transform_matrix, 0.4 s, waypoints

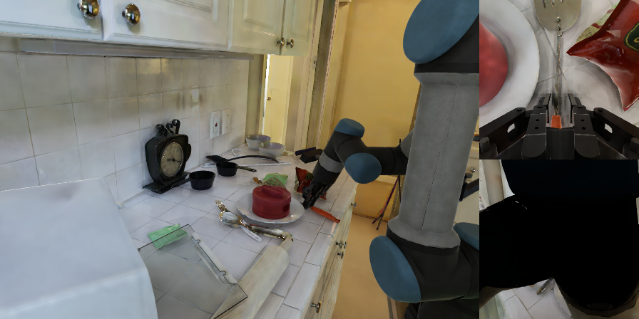R 237 -417 22, 23 -27 -94, -76 -65 0, 22. Camera 480 513 466, -1 -95 -31, -100 -1 5
matrix: 0.606 -0.761 0.231 0.237 -0.713 -0.649 -0.265 -0.417 0.352 -0.004 -0.936 0.022; gripper: 0.022

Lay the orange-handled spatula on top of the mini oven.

matrix: 0.600 -0.766 0.231 0.240 -0.717 -0.643 -0.270 -0.414 0.356 -0.004 -0.935 0.034; gripper: 0.000
